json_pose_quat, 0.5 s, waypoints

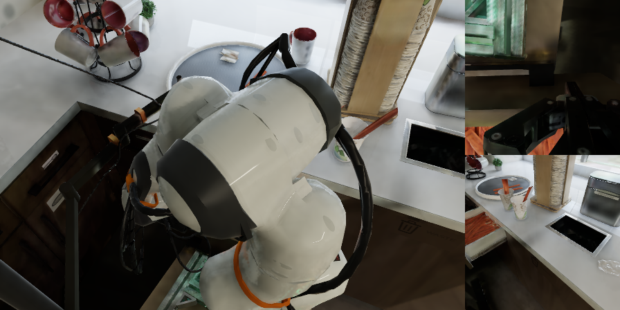R 110 309 -49, -9 -2 -100, -6 100 -1, 0. Camera -232 -59 855, 54 32 -78, 49 -87 -1
{"arm": {"position": [0.110, 0.309, -0.049], "rotation": [0.045, 0.031, -0.998, 0.007], "gripper": 0.000}}

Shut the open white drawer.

{"arm": {"position": [0.192, 0.326, -0.052], "rotation": [-0.056, 0.026, -0.998, -0.007]}}
